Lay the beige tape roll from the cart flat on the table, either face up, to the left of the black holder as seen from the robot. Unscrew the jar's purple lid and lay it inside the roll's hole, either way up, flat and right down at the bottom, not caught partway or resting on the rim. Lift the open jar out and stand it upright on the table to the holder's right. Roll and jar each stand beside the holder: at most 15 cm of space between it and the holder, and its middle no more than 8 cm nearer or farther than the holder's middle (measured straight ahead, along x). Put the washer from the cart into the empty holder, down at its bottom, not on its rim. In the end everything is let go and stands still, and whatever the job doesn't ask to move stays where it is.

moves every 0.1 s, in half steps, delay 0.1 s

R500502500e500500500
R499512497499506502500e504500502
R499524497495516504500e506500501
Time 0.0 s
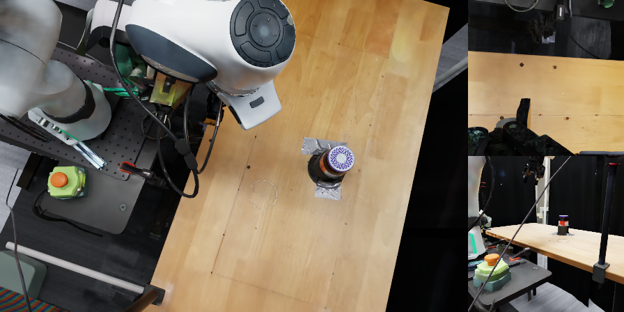C577 R489657322483595524527481594087e390561336

R498540495492526507500e512500504
R498558490489536508500e516498504
R495572488485544510500e520498506
R491584486483550511500e523498508
R487592486481558515500e527498509
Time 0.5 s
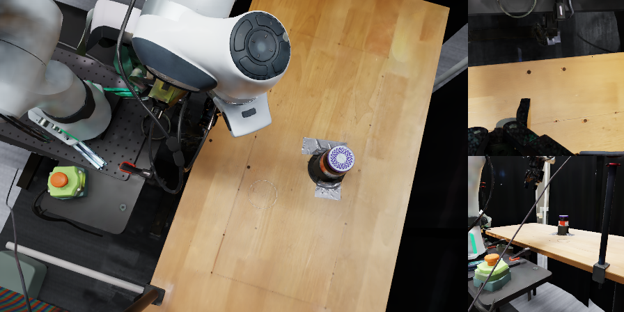C577 R488665321482596523545487589087e392561336

R481598485478562516500e528500508
R474604484478568516500e530500507
R468606483476570515500e530500507
R460608481476574517500e531500505
R454606485474576516500e529500504
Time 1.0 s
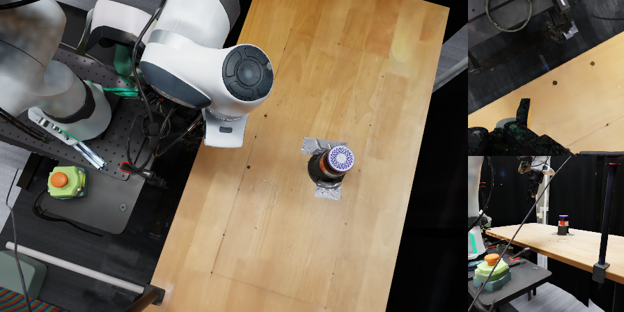C577 R484684319480596519577503564087e398561336

R448604486474576516500e530500502
R444600486475574514500e530502502
R441594487475572514500e529502501
R439588488476570512500e528502499
R437580492476568512500e526502498
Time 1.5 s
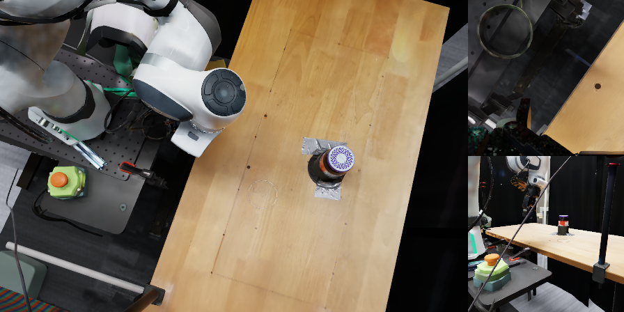C577 R473705317478596514597520516087e404561336

R438572493477564510500e526502498
R440564493479558509500e523502499
R446556494480552508500e522502498
R451546495483546507500e517502498
R459538497486538506500e515502497
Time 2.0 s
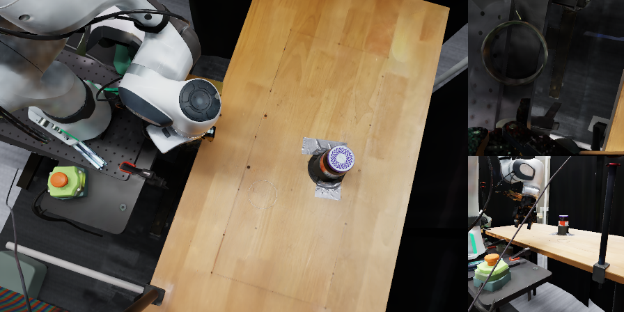C577 R463716317476596512595526481087e408561335

R468528497488530505500e512502499
R480518496490520502500e507502499
R489510494493512501500e504500500
R496506495496506500500
R498502495
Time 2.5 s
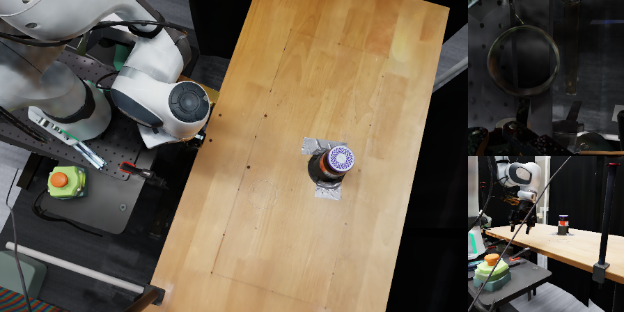C577 R458720317476596511590527465087e410561335

R500502496
R500502496
R498502495
R497502496
hold
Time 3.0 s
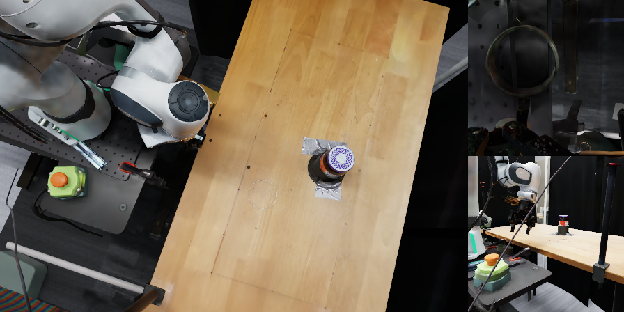C577 R458721317476597510589526464087e410561335

hold
hold
hold
R490520519500500500478
R479538536500500500478
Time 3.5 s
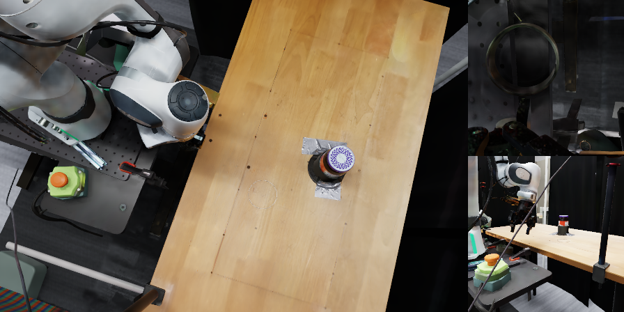C577 R458721317476597509589526464084e411562334

R478538538500500500482
R478544538502500501460
R484544535503502499468
R487546529503502499470
R488542527503502499478
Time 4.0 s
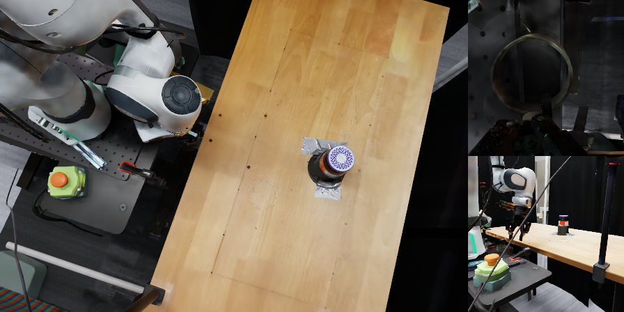C577 R454728321476597508590525464052e416563332

R490538524502502501487
R494528520
R497522514502500501495
R497520510500500500495
R498520508
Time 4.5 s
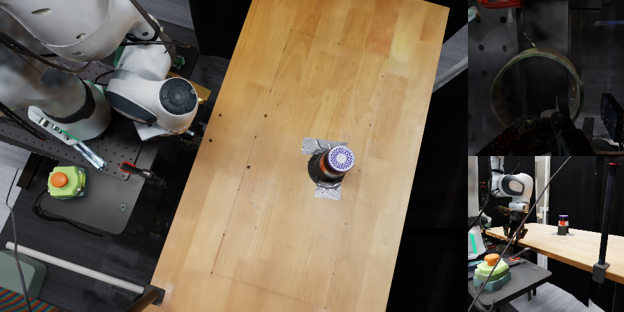C577 R452734324477597509590525464029e424565326

R496520507
R494520503
R495516502
R496512500501500503470
R498506499499500502470
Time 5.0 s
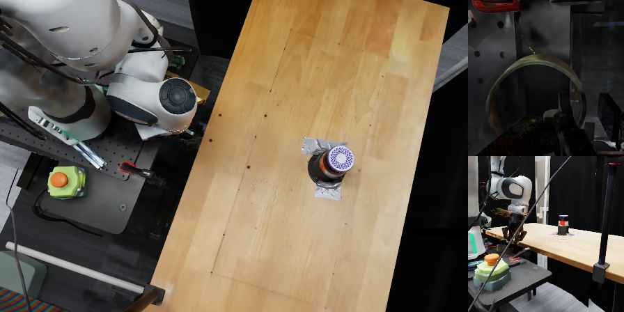C577 R451737325477597509590525464026e428567324

R501502498500500500474
R504502497500500500483
R503500499500500500492
hold
hold
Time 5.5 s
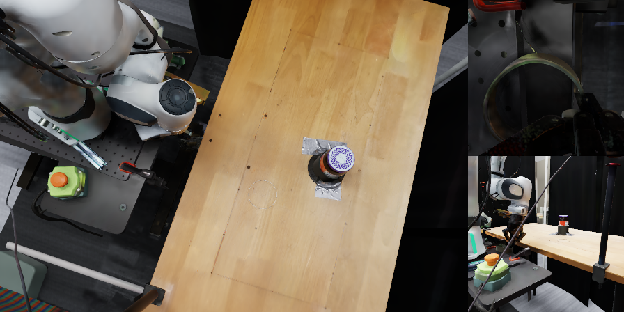C577 R451737325476597509590525464004e429567323

hold
hold
hold
hold
hold
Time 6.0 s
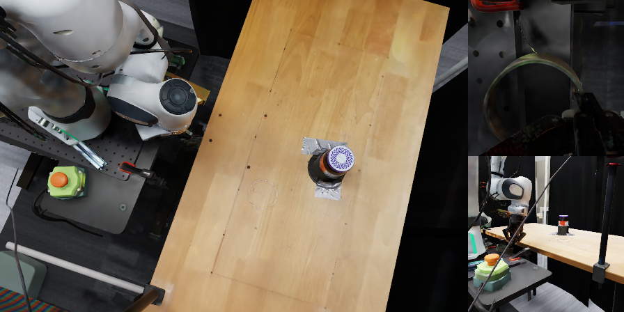C577 R451737325477597509590525464004e429567323

hold
hold
hold
hold
R506474497
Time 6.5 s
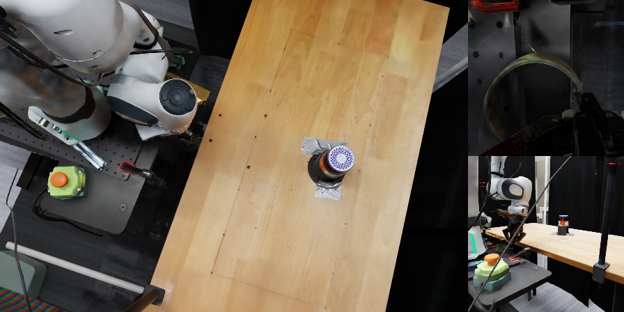C577 R451737325477597509589525463004e428567324

R514448494
R534410491
R553378485496498498496
R570386483492498494496
R578404485491498491496
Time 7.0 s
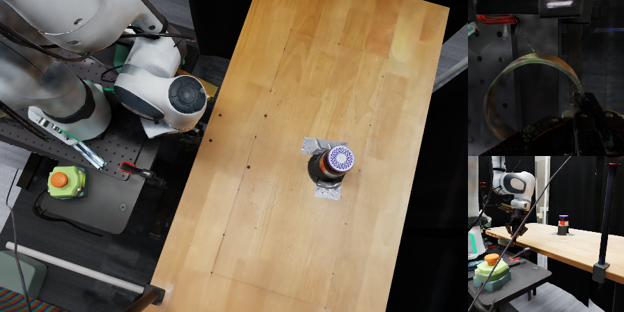C577 R458728325476596512589526464004e420564330

R576430493491500491496
R577452500493502492496
R581466504494504495496
R585474506493504496496
R560484502496504500496
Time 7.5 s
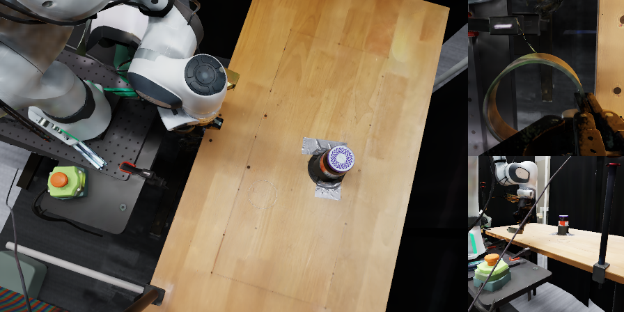C577 R475717325485599508592517464004e412562336

R563490501496504500496
R568494500496504500496
R582492498494502499496
R563496497
R568498495
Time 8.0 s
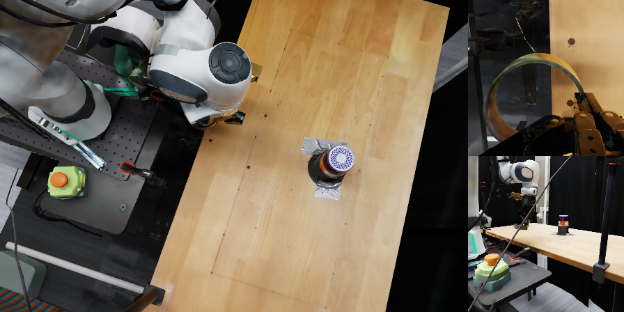C577 R489714326489599506593512464004e416563334

R573500493496504500496
R587498494496504500496
R565500493496504500496
R568502495
R573504495495504502496
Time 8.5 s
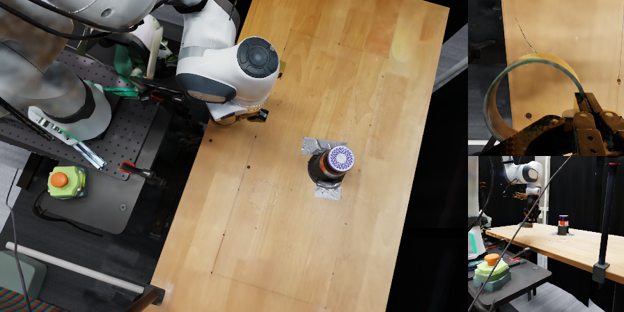C577 R503713327493600505593509464004e424565329

R587504494496504500496
R568504495
R572506497
R576508497495502502496
R590508497495502502496
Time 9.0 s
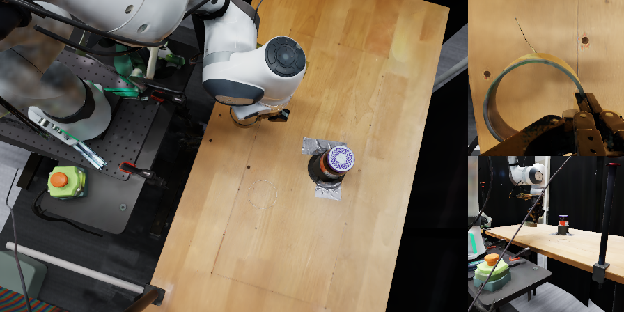C577 R516713327495600504593506464004e432569324

R568508495495504502496
R572512492495504502496
R578512489495504502496
R590512488493504501496
R571510490494504503496
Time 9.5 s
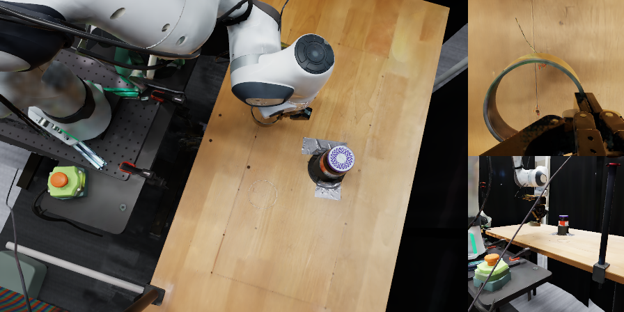C577 R532715328497600504593504464004e442575320

R574512489494504503496
R580512490495504502496
R594512488493504501496
R572510488493504501496
R576512488493504501496
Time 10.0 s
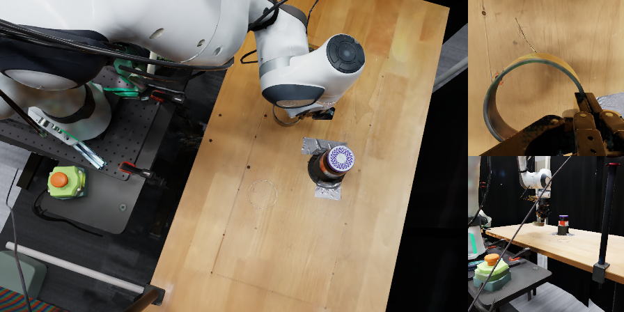C577 R546716329499600504593503464004e450582318

R582512486493504501496
R595510487493504501496
R575508485493504501496
R577518486493504501496
R580526485493504501496
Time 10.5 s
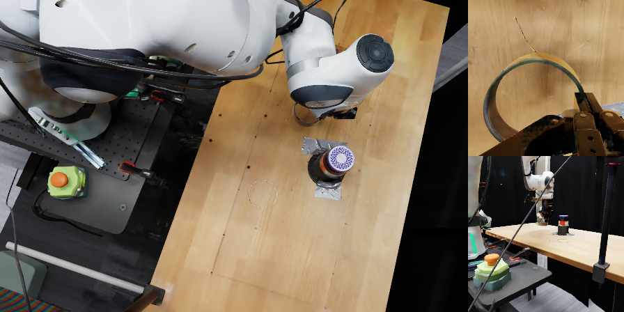C577 R559718329500600503593501464004e458590318

R589532486491504500496
R572526484493504501496
R563534483493504501496
R552536482492504503496
R548536482492504503496
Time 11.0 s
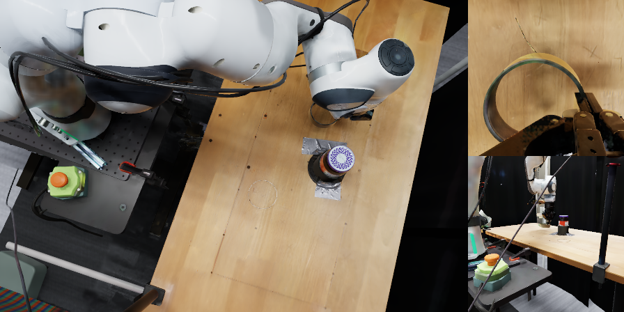C577 R571723330501600503593500464004e466599318

R543532482492504503496
R538528484493504501496
R532520483493504501496
R524518481493504501496
R516516479492504503496
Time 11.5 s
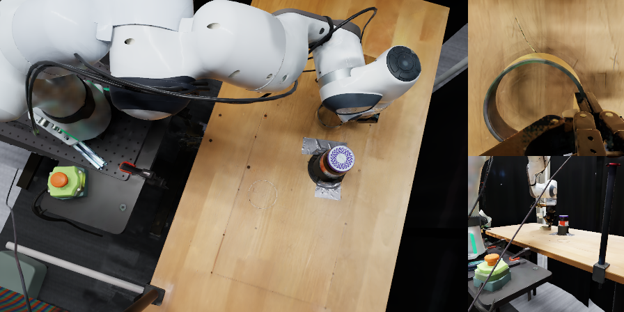C577 R576729330501600503593500464004e470607319

R511516479492504503496
R508516480492504503496
R508514481493504501496
R506508480493504501496
R506502480493504501496
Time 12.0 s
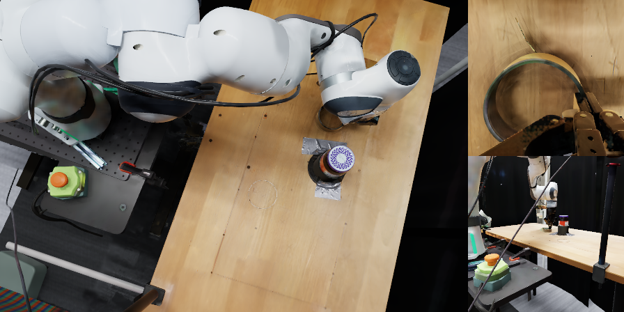C577 R577732330500600503593501464004e471610319

R505500482493504501496
R505500482493504501496
R505500482493504501496
R505500482493504501496
R504500484493504501496
R502502488
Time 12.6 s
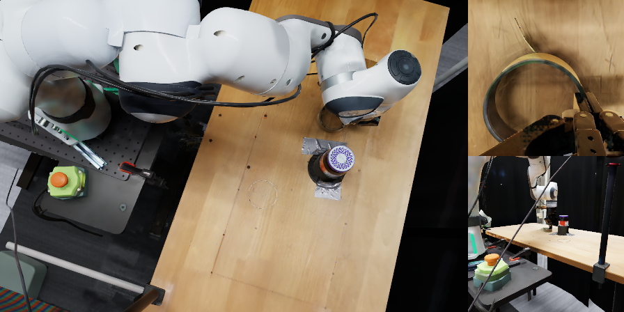C577 R577732329501600501593500463004e472610319

R499502493
R500502496
hold
hold
hold
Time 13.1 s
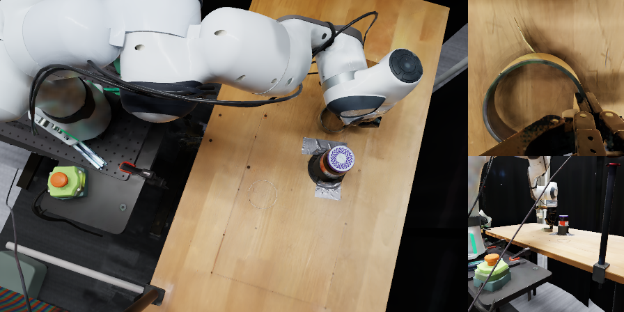C577 R578732328500600499593500462004e472611319

hold
R498500499
R498496499
R498496499500500500524
R498496499500500500524
R497496501500500500521
R499494506502500501513
R500492509
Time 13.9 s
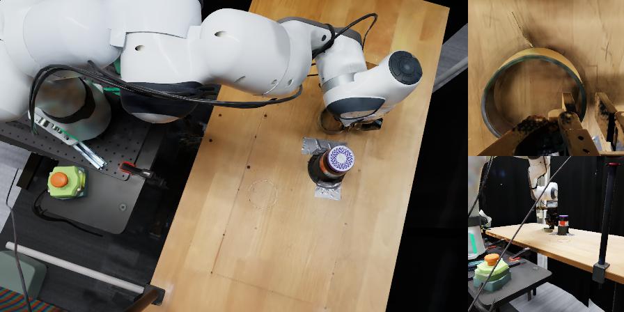C577 R577733327500600499593500462025e472611319

R500492509
R500492509
R499494506
R499494506
R498496504
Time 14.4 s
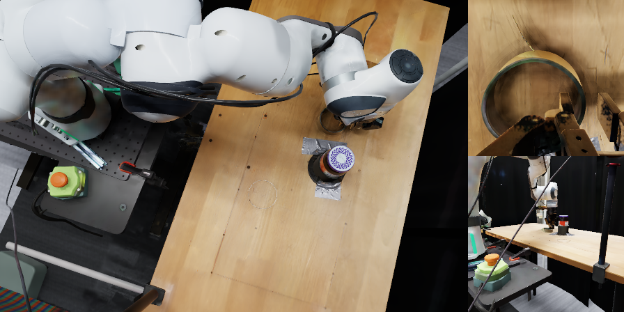C577 R578732327500600499593500462027e472611319

R498496504
R496498503
R497470501
R496444500
R490404485503500499520
R482374470501500498520
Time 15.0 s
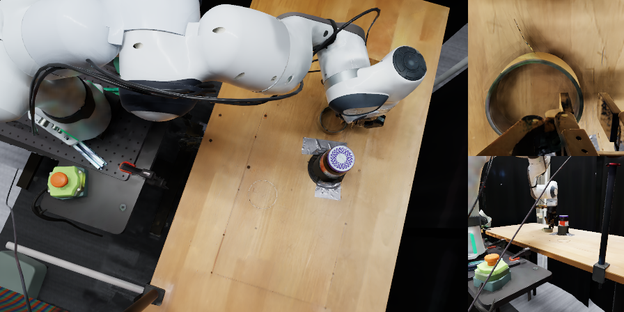C577 R578729328500600499592500462029e471609319

R468360454500498500536
R456356445502496501528
R441372431502496501534
R432388419502496501525
R427428414501494503523
